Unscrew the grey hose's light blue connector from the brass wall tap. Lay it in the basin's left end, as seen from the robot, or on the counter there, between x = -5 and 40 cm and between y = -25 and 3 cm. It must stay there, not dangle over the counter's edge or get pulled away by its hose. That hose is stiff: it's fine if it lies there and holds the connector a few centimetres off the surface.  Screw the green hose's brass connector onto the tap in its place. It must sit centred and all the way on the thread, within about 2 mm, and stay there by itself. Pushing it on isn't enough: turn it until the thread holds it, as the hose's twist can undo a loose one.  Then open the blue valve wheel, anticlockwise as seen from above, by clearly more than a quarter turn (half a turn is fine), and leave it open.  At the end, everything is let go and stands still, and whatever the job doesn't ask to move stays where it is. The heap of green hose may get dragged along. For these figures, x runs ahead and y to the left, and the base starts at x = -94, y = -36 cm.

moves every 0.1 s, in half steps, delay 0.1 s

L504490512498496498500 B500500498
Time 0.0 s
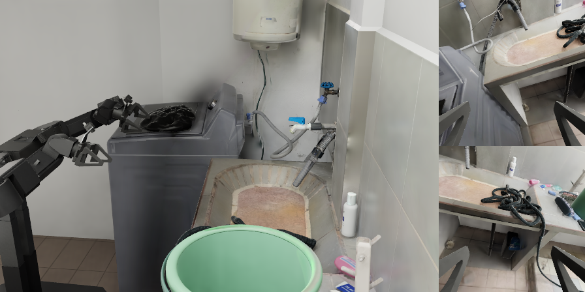C521 R403656626593535485494474404099e331652568 L420657738593535488476530408099e367652815

L508480527496492499500
L514458553493484497500
L520434580489474494500e446464528
L527422597485468492500e438458529
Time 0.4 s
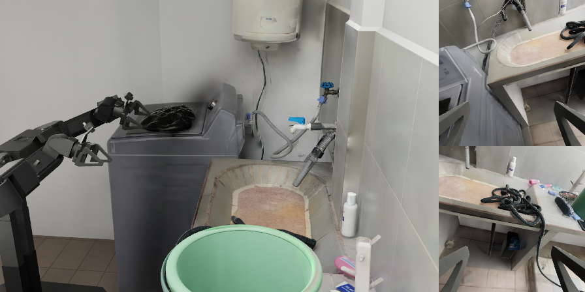C521 R403656625593535485494474404099e331652568 L421651745594534493483526405099e363651817

L527418601486468490500
L529428601485468494500
L529430603485466496500
L527420601485468492500e457466510
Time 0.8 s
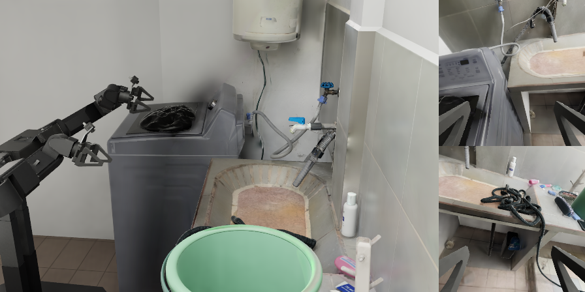C521 R403656625593535485494474404099e331652568 L426636762595530509503518402099e354645821

L527424603485468492500e456462506
L522424610485466492500
L526426607485466492500
L525432603485468494500
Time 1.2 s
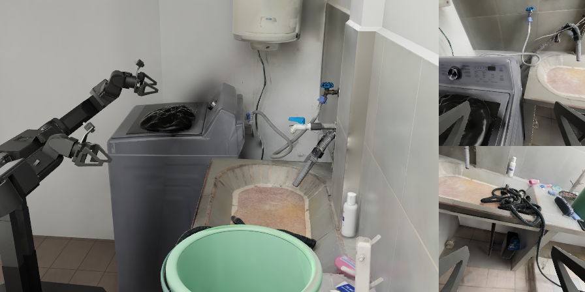C521 R403656625593535485494474404099e331652568 L431621779593526525523509403099e348639822

L524434593485470496500e480462491
L517448570489478496500e480460489
L509458547493484497500
L506484525496492499500
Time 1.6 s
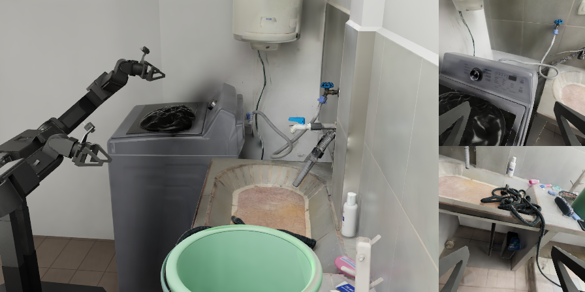C521 R403656625593535485494474404099e331652568 L433611793590525536537501407099e345634821

L506496513
L503500504
L503500504
L503502504
L503500504
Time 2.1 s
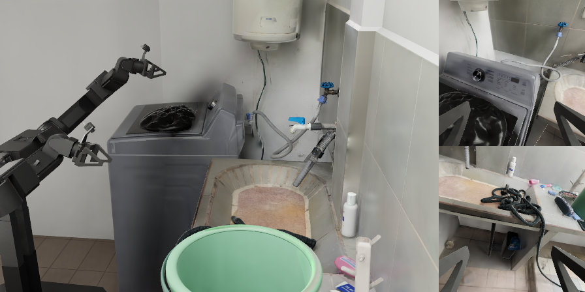C521 R403656625593535485494474404099e331652568 L434610794589526538539500408099e345634820

hold
hold
hold
Le483474492
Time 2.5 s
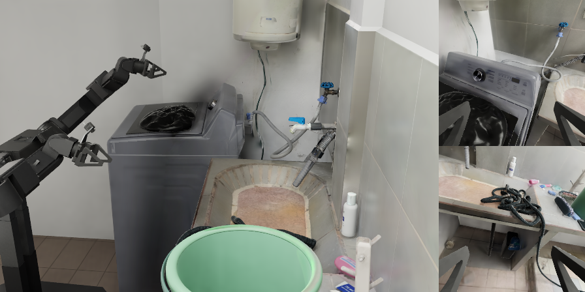C521 R403656625593535485494474404099e331652568 L434610795589526538539500408099e344632820

Le463452485
L492488501506498497500e455442480
L493492497e452440477
L496500501e451438471
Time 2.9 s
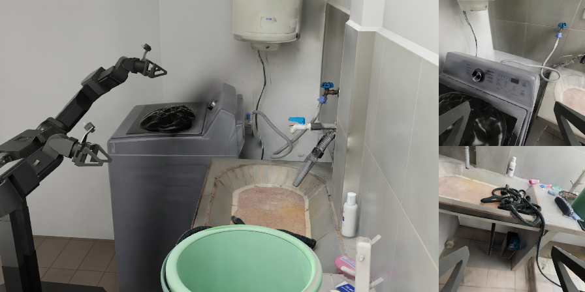C521 R403656625593535485494474404099e331652568 L436612794589528536538499407099e339625817

L489488508503496495500e444434466
L485480510501494494500e445438468
L490490516501494496500e462456477
L496502513e476470489
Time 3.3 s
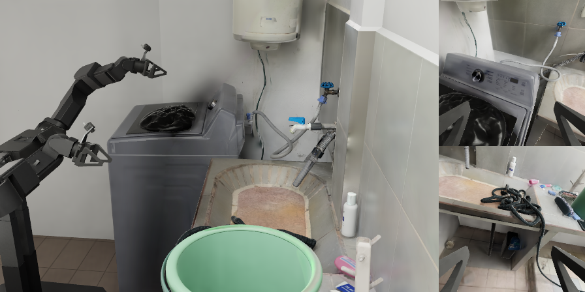C521 R403656625593535485494474404099e331652568 L435610794589526537538501408099e333618814

L498504512e481474493
L497496505e487474494
Le491474497
L498498502e492472499
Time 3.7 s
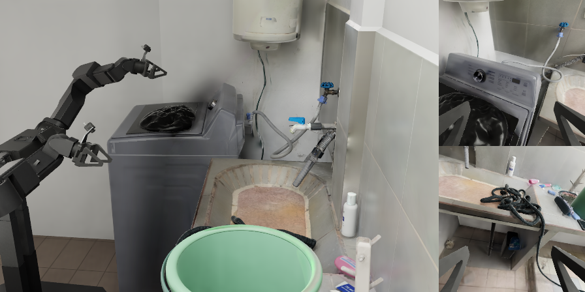C521 R404657625593534484493474404099e331652568 L434610794589524538539501408099e332616813

R497502505 Le492472499
R495494507 L501498506e494470499
R493494507 L501502510e494472501
R493500507e504482497 L501504508495500505500e494472503
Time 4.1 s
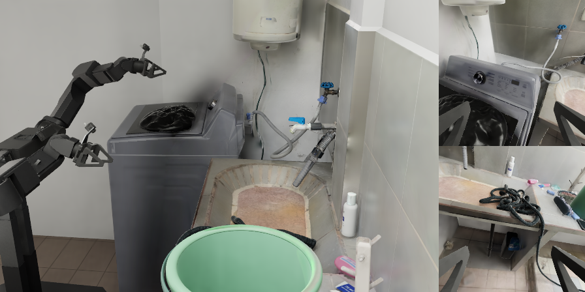C521 R404657625592535484493474404099e332650568 L434609794589523538539501408099e332614814

R491494507e502480498 L503502506495500505500e496468501
R491492505e502478498 L503500506e496468501
R491494505e502478498 L503502508e496470503
R493494505e500478498 L503502508e498470502
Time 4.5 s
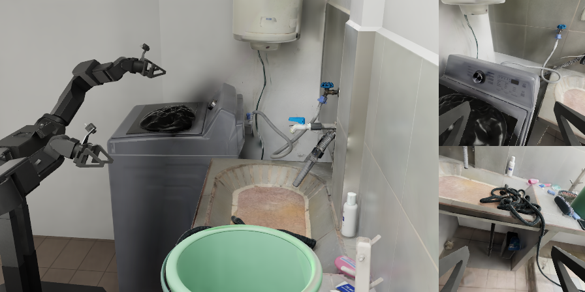C521 R404658625592535484494474404099e333649568 L434610794589525538539501408099e332613815

R494492501e500478498 L499498506e499472504
R496490501 L498492502e501472504
R498492500e502480498 L498490500e501474504
R498488502e504478499 L500490500e503474504
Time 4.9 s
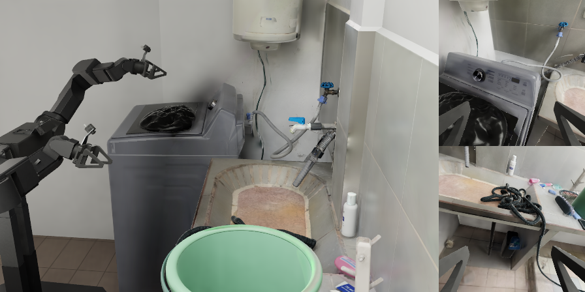C521 R404658626592535484494474404099e333648568 L434610794589525538539500408099e332610816

R498488500 L500492502e503474504
R498492500e504480499 L500496502e505476505
R498490500e504478499 Le505476505
R498488500e504476499 L502496500e507474503
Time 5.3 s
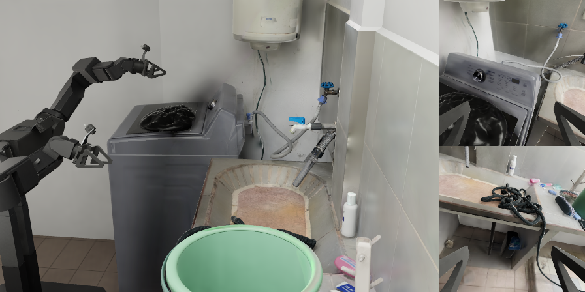C521 R404658626592535485494474404099e334646567 L434610795589525538539500408099e333609816

R498486502e504476499 L502492500e505474503
R498488500e504478499 L502494500e505474503
R500486500e504478499 L502492502e507476503
R500488500e504478499 L500494500e505476505
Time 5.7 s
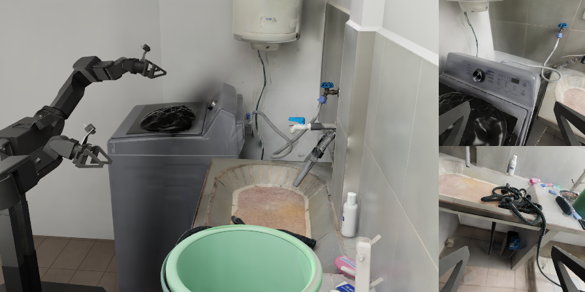C521 R404658626592536485495473404099e334645567 L434611794589526537539500408099e333607817

R500488500 L498490502e507478505
R498492502e506480501 L500494498e507476507
R498486500e506474501 L500482498e505470503
R498480500e506472501 L499478496e505468503
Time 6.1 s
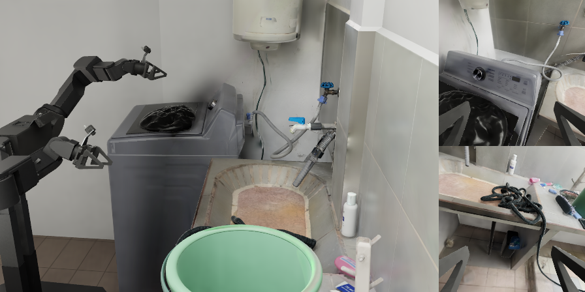C521 R403659626592535485494473404099e335644567 L434612795589526538539500408099e334606818

R500482500e506472501 L500480498e507468503
R500482500e506472501 L500480498e505470503
R500482500e506472501 L500478498e505468503
R498478502e506472501 L500478498e505468503
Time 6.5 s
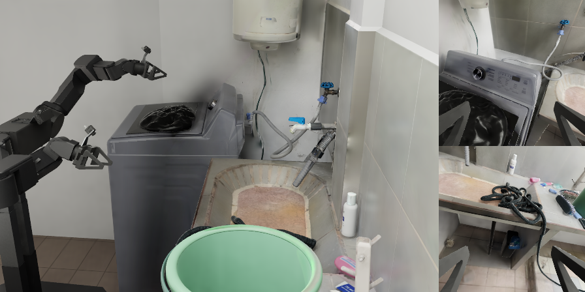C521 R404659626592535485494473404099e335643567 L434612795589526538539500408099e335604819

R498482500e506472501 L500482498e505470503
R500480502e506472501 L500480500e505470503
R500482500e506472501 L500480498e507468503
R500482500e509474503 L500482500e505470503
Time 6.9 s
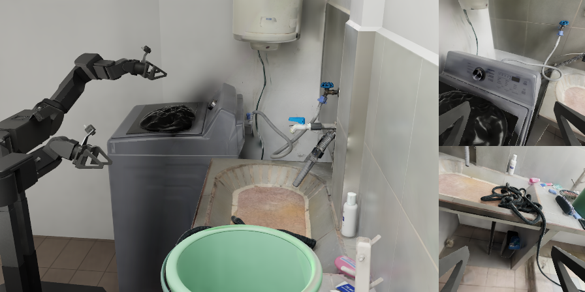C521 R404659626592535485494474404099e336642567 L434612795589526538539500408099e335602819

R498482500e509472503 L500480498e505468503
R500478500e509472503 L500476500e504468501
R500482502e509472503 L500480500e505468503
R500480500e509474503 L498478500e505468503
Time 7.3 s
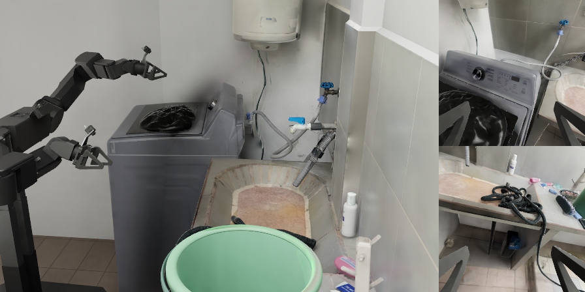C521 R404659625592535485494473404099e336641567 L434612795589526538539500408099e336600820

R498482502e509474503 L498480500e505468503
R500478502e509472503 L500478498e504466501
R500478502e509470503 L500476500e504466501
R500478502e509472503 L500478500e504466501
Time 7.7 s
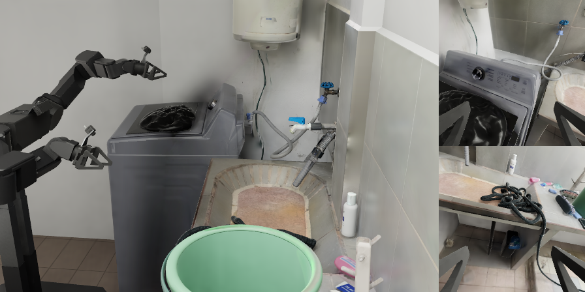C521 R404659625592535485494473404099e337640567 L434612795589526538539500408099e337599820

R498480502e509474503 L500482500e504468501
R500480502e509474505 L500480500e506468501
R500480502e509474505 L500482500e506468501
R500482502e511474504 L500482500e506468501
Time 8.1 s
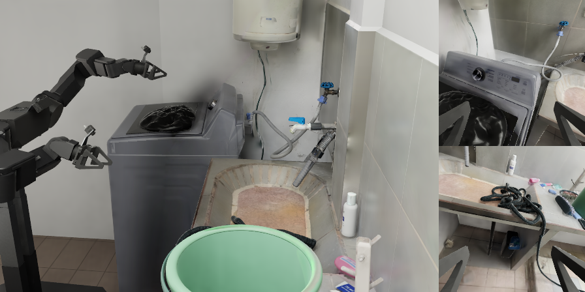C521 R403659625592535485494473404099e337638568 L434612795589526538539500408099e337597821

R500478502e511474504 L500478500e504466501
R500480502e511474504 L500480500e504466501
R500480502e511476504 L500480502e506468501
R500480502e509478505 L500482500e504472499
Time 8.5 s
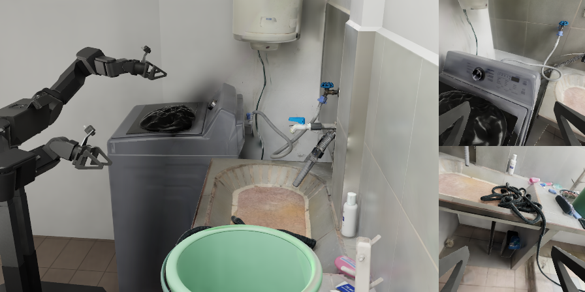C521 R403659625592535485494473404099e338637568 L434612795589526538539500408099e338595821

R502482502e509478505 L500480500e504474499
R502480502 L500482502e504480499
R501488504 L500490502e508486501
R501492504 L500492502e508486501
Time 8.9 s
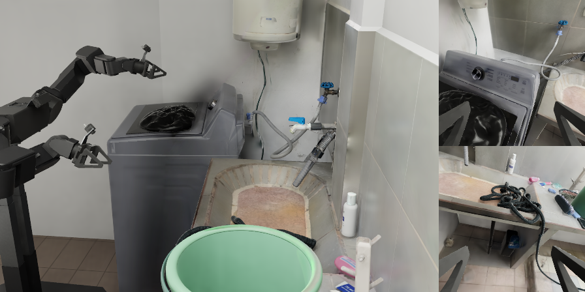C521 R403658625592535484493474404099e338635568 L434611795589526538539499408099e337594821

R501492504 L502492498e508484499
R503488504 L502486500
R501492504 L500492502
R501492504 L500494502
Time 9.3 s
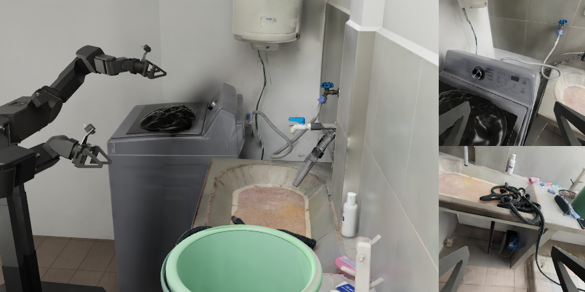C521 R403658625592536484494473404099e338635568 L434611795589528537539500408099e337593821

R503490504 L500492502
R503490504 L502492502
R501492504 L502492502
R500494502 L500494500
R501494504
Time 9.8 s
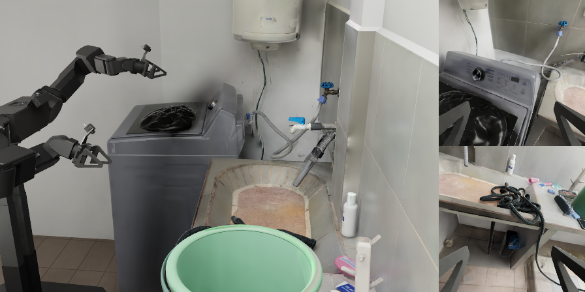C521 R403658625592536484494473404099e338635568 L434611795589527537539499408099e337593821

R501496504
R500496502
R500496502
R500496502
hold
R500496502
hold
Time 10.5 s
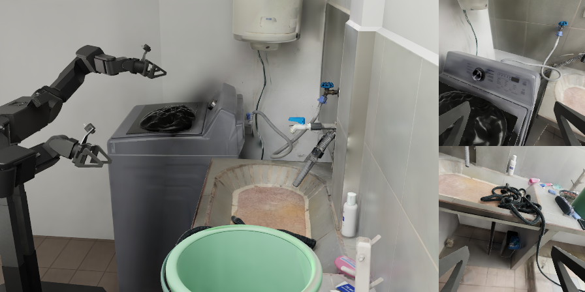C521 R403658625592535485494473404099e338635568 L434611795589526537539500408099e337593821

hold
Le506496501
Le506492501
Re504502501 Le509488503
Le509484503
Le511482504
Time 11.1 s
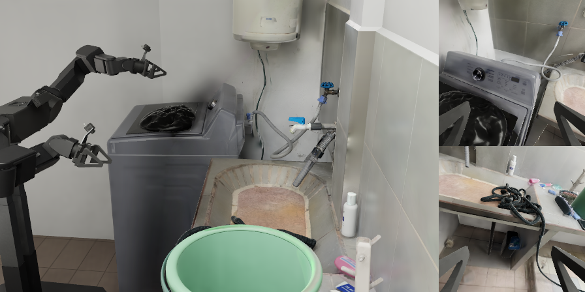C521 R404656625593532485493474404099e338635568 L434610795589524538540499408099e338593821

R498506498499500506500e507494503 Le511476504
R500494498e504486501 L498488500e507472505
R501490494e505480503 L498482500e505470503
R505482493e505472503 L498484500e505468503
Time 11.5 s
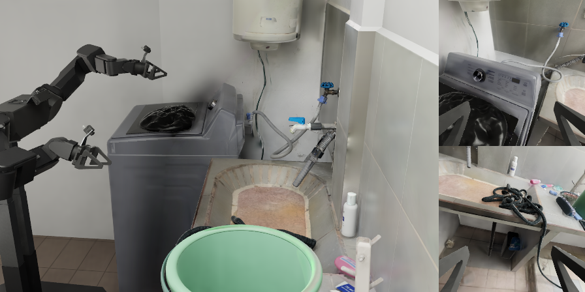C521 R403658626593533486495473404099e339636568 L435612795589525538539500408099e339591821

R503486493e505470503 L498484500e504466501
R503494491501504506500e505470503 L498490502e504466501
R503494493499504506500e504474501 L498486502e502472502
R503490493499502504500e502476502 L498488502e502476502
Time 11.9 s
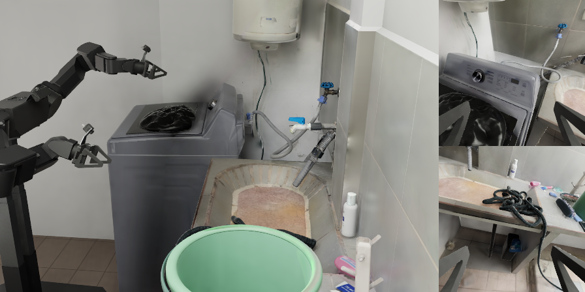C521 R402658626593535486495474404099e339634568 L434611794589526538539500408099e339589822

R507484495e502480502 L500488502e502480500
R505488491 L500492502
R505492491
R504496489
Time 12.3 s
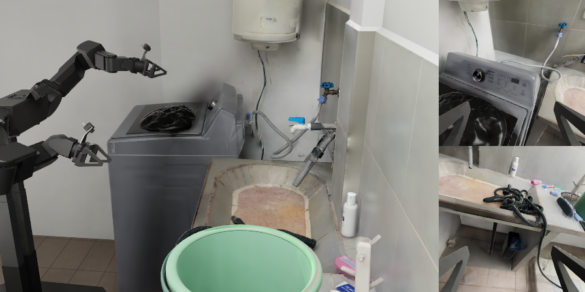C521 R403657627593535487496474404099e339632568 L434610794589526538539500408099e339587822

R504496489
R504498489
R504496489
R504496489
R505498491
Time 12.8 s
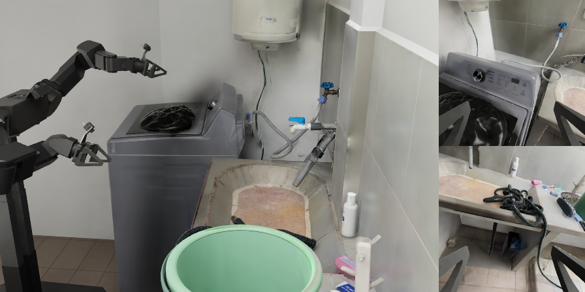C521 R403657627593535487496473404099e339632568 L434610795589526538539500408099e339587822

R503498493
R503498493
R503498493
R503500493
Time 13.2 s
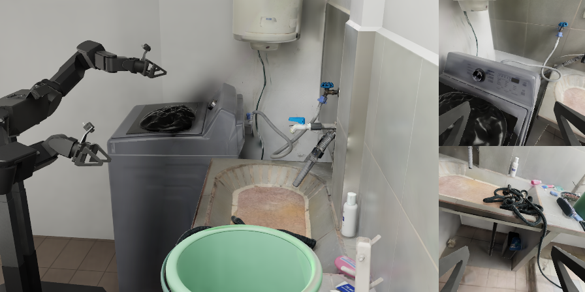C521 R403657627593535486496474404099e339632568 L434610794589526538539500408099e339587822

R503500495
R501500496
hold
hold
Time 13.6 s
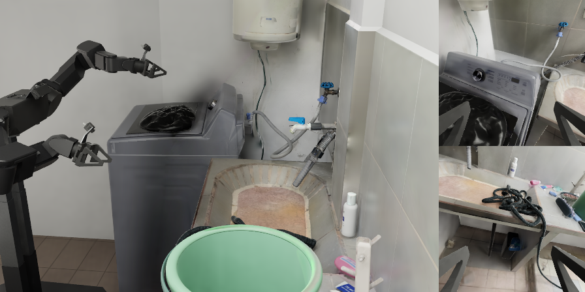C521 R403657626593534486495473404099e340632568 L434610795589526538539500408099e340587822

B505499500
B510498500
B515498501
B518497501
B520496500
B520496500
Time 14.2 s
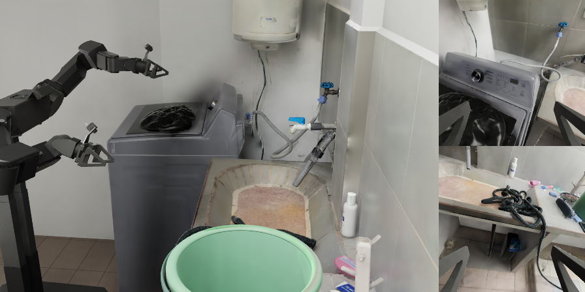C521 R407657625593534486495473404099e343632567 L438610794589526538539500408099e342587821

B520496500
B520496501
B520496501
B520496500
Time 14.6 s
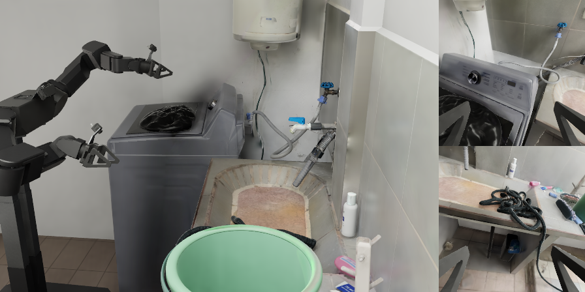C521 R412657623593534486495473404099e348632566 L443610792589526538539500408099e348587819

B521496500
B521496500
B521496500
B521496501
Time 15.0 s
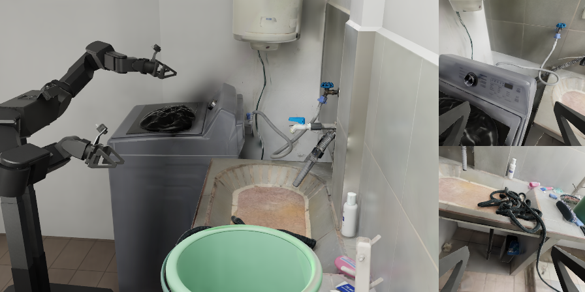C521 R416657622593534485495473404099e352632564 L447610791589526538539500408099e352587818

B520496501
B520496500
B520496500
B520496501
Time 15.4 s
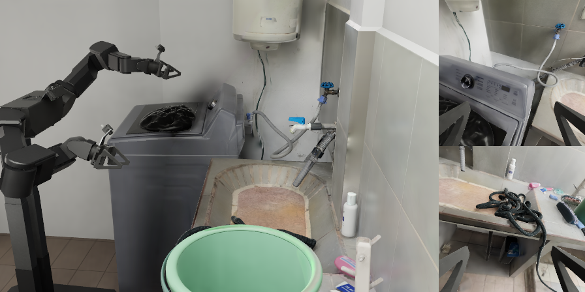C521 R421657620593534486495473404099e357632563 L452610789589526538539500408099e357587816

B520496501
B520496501
B520496500
B520496500
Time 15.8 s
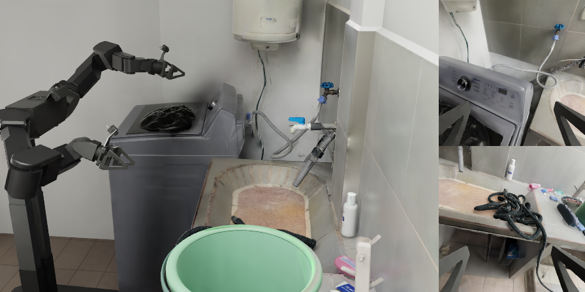C521 R426657619593534486495473404099e362632561 L457610788589526538539500408099e361587815

B521496501
B521496501
B521497500
B521497500
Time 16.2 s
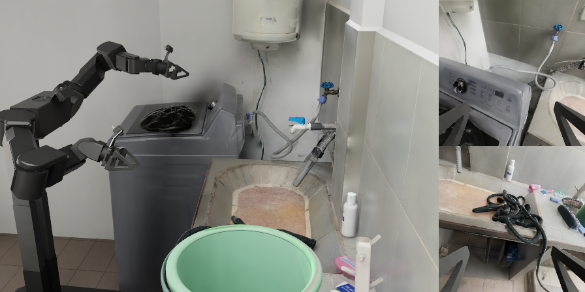C521 R431657618593534486495473404099e367632560 L461610786589526538539500408099e366587813

B520496501
B520496501
B520496501
B520496501
